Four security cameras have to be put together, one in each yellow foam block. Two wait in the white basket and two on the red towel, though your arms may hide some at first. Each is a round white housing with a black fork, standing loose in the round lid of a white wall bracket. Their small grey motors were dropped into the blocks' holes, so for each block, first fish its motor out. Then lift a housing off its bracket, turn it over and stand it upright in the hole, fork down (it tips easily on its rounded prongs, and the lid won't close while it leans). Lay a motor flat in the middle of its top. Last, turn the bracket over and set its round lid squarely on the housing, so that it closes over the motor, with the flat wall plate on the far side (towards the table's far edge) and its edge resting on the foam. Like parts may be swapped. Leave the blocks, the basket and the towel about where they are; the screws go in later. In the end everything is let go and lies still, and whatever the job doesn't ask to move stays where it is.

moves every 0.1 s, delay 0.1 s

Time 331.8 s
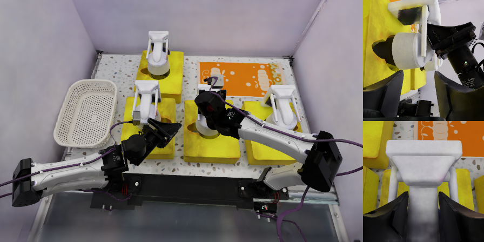C561 R530676372502544590600499499048 L497673340556516581528404500048

R501499498501500501500
R502495497501500502500
R502491497502499503500
R503487496503500504500
R504481495504500505500
R505476495505500506500
R506471494506500507500
R506468492507500508500
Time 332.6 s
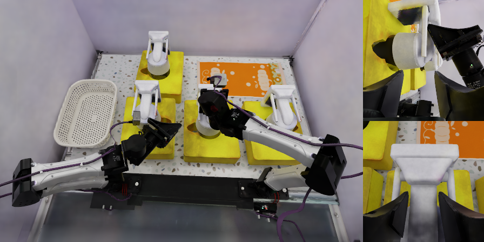C561 R530672371498542591600504500047 L497673340556516581528404500048

R506467491507500509500
R505467490507499509500
R510467489506499508500
R514467489506498507500
R526466490504497503509
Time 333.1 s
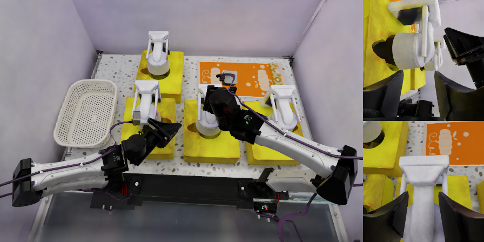C561 R532661368493535594599514502047 L497673340556516581528404500048

R536465491502496500509
R542468492499496496514
R544469494498496494508
R532474494499495494506
R531479492498494493508
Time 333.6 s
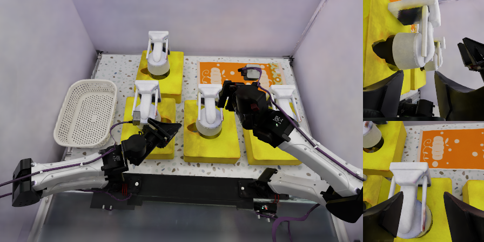C561 R545649364489534594599514506063 L497673340556516581528404500048

R531481490498494493507
R529480492498495494505
R527478491500496495500
R522480491500495495500
R520483492500496496500
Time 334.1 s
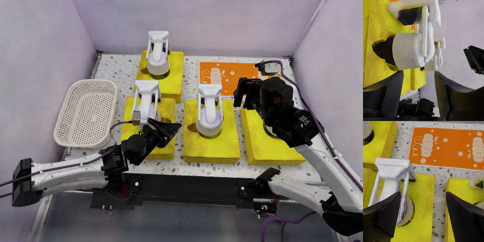C561 R557644361488539591599508510070 L497673340556516581528404500048

R517483493501497496500
R513484494502497498500
R510484495502497498500
R510484497503498499500
R509483497503499499500
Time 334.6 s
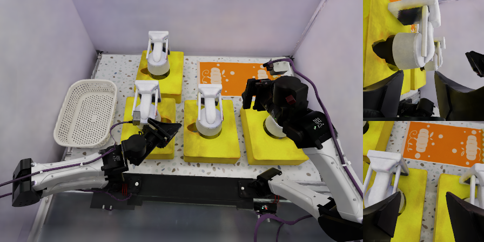C561 R562643358487542590599504513070 L497673340556516581528404500048

R509483497504499499500
R509482497504500500500
R509482498504500500500
R506483499504500501500
R504485500504500501500
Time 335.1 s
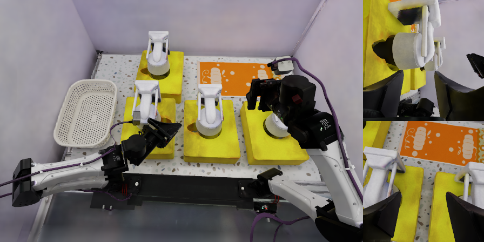C561 R565641357487543589599502514070 L497673340556516581528404500048

R502486501504500501500
R502486501505501501500
R502485502505501501500
R503485502505501501500
R502486502505501501500
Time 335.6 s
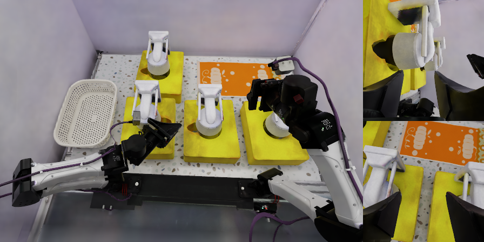C561 R566641357486543589599501515070 L497673340556516581528404500048

R501489502504501501500
R501494502
R500496503
R500497503
R500498502
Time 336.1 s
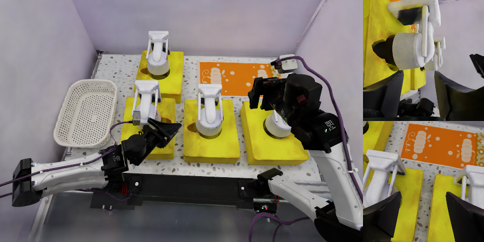C561 R566638357486541590599502515070 L497673340556516581528404500048

hold
hold
hold
hold
hold
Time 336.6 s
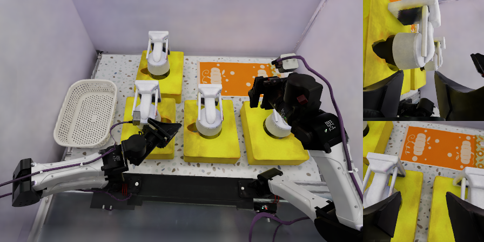C561 R566637357486539591599502514070 L497673340556516581528404500048

hold
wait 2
L500492498
L500484496
L500474494
L499462494
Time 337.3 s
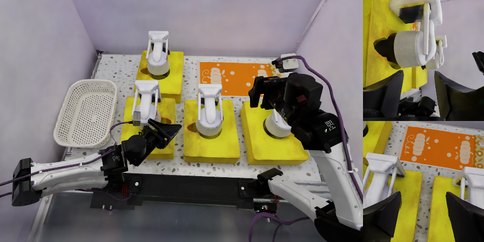C561 R566637357487539591599502514070 L497673339557518580529404500048

L495455498502499501500
L490456502503499506500
L482460508504499512500
L478463510506501518500
L470468512508502524507
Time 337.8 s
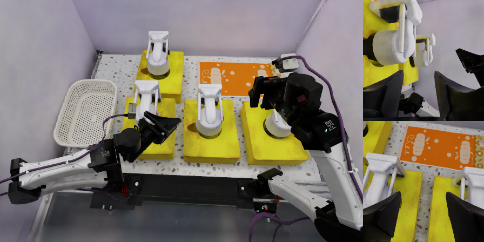C561 R566637357487539591599502514070 L495656338558516580530405498048

L467471511509504527507
L463477508509506530509
L461481507509507532505
L473491501506507525500
L474496500506508526500
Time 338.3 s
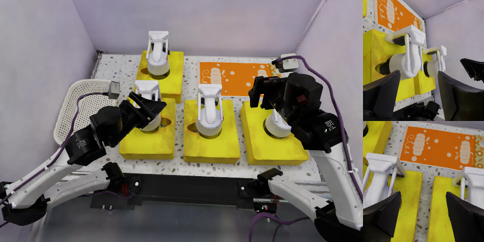C561 R566637357487539591599502514070 L481643346550521584553416489058

L472500501505507527500
L463496505507505530507
L458490508508504530507
L460492506508506531509
L461494505507507532505
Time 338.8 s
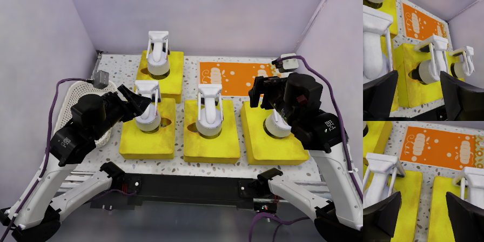C561 R566637357487539591599502514070 L466641350542529586576437484065

L462495505506508532500
L463493504506508532500
L465491504506509530500
L470491503506509527500
L476491502506509523500
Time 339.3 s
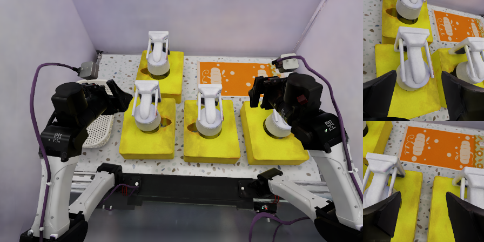C561 R566637357487539591599502514070 L448640354529536589593467483069

L482490501505509519500
L486490501505508516500
L488488502505507514500
L490490502504506511500
L493490502504505509500
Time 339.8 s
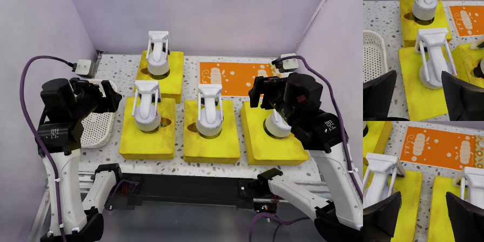C561 R566637357487539591599502514070 L440639355525538589597487478069

L493489502504504508500
L494489502504503508500
L492488502504503508500
L492489502504502507500
L494490502503502505500
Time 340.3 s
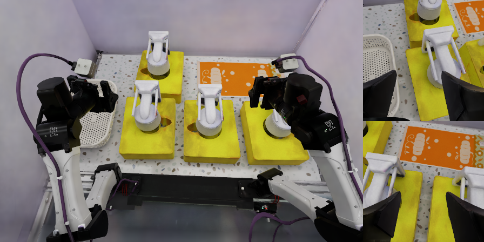C561 R566637357487539591599501514070 L437639356524539589597495476069

L497491501502502504500
L500491501502503503500
L500491501503502502500
L500491501503502502500
L499491501503501501500
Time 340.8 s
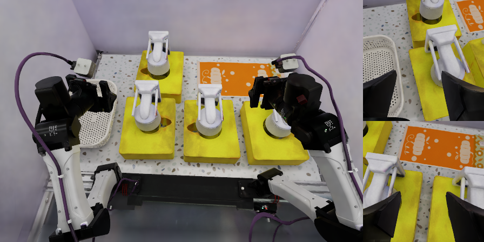C561 R566637357487539591599501514070 L436638356524539589597498475069

L499491501
L500493501
L501497501
hold
hold
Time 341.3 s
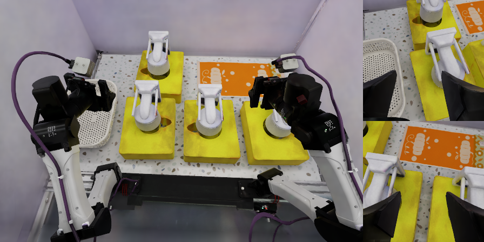C561 R566637357487540591599501514070 L436636356524537590597499475069

hold
hold
hold
hold
hold
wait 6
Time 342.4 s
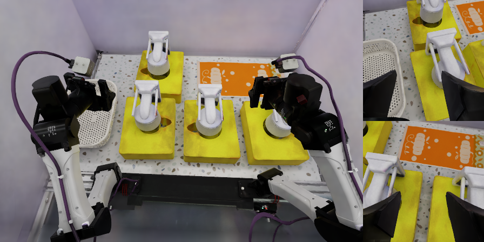C561 R566638357487540591599501514070 L436636356524537590597499475069

done
